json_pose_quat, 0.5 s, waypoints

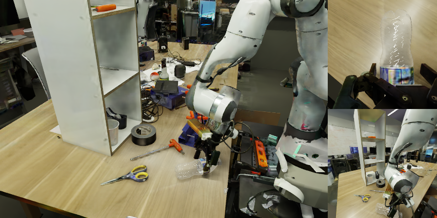R 361 168 40, 23 35 -91, 60 -78 -15, 83. Camera 258 896 726, 29 -82 -50, -94 -34 0
{"arm": {"position": [0.361, 0.168, 0.040], "rotation": [0.134, -0.929, -0.301, -0.168], "gripper": 0.083}}

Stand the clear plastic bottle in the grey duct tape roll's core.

{"arm": {"position": [0.363, 0.173, 0.034], "rotation": [0.133, -0.929, -0.298, -0.175], "gripper": 0.043}}
